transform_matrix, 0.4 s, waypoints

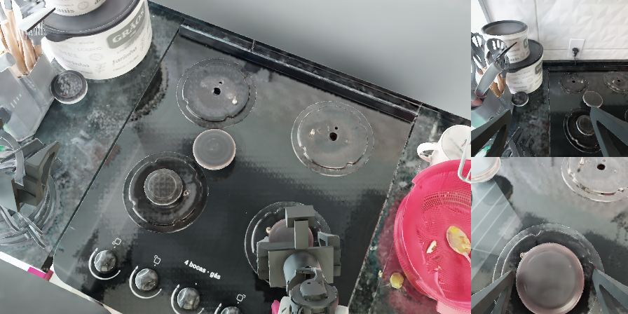R 425 -140 44, 60 31 -74, 47 -89 1, 89. L 340 250 301, 93 0 -37, 0 -100 0, 89. Camera 166 -144 1013, 35 15 -93, 40 -91 0
right matrix: 0.655 0.465 0.596 0.425 0.349 -0.885 0.308 -0.140 0.670 0.006 -0.742 0.044; gripper: 0.089
left matrix: 0.372 -0.005 0.928 0.340 -0.002 -1.000 -0.004 0.250 0.928 0.000 -0.372 0.301; gripper: 0.089

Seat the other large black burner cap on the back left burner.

right matrix: 0.600 0.460 0.655 0.409 0.311 -0.888 0.339 -0.147 0.737 0.000 -0.676 0.090; gripper: 0.090
left matrix: 0.372 -0.005 0.928 0.340 -0.002 -1.000 -0.005 0.250 0.928 0.000 -0.372 0.302
